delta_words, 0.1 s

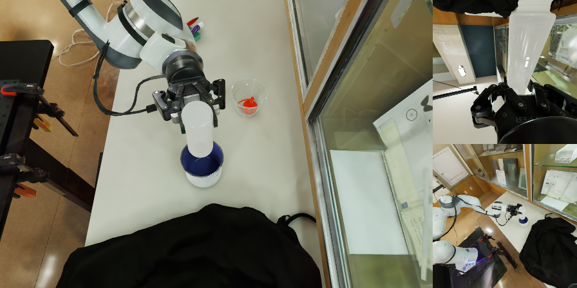R -35 435 262, 23 -25 -94, 97 0 23, 51. Camera 697, -1 89 45, 100 1 0

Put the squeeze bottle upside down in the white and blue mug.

R right 4 down 15 near 1 tipaway 0 close 39
